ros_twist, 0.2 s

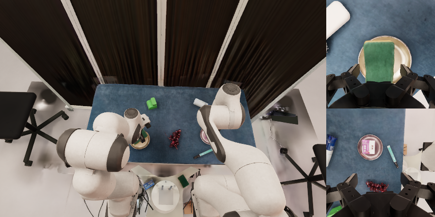R 328 -252 298, -2 -3 -100, -100 0 2, 85. L 338 180 57, 0 -1 -100, -80 -59 1, 85. Camera -82 26 1231, 47 0 -88, 2 -100 1

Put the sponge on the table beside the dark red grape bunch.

right_twist: {linear: {x: 0.000, y: 0.000, z: 0.000}, angular: {x: 0.00, y: 0.00, z: 0.00}}
right_gripper: {position: 0.085}
left_twist: {linear: {x: 0.003, y: -0.002, z: -0.084}, angular: {x: 0.02, y: 0.00, z: 0.05}}
left_gripper: {position: 0.045}
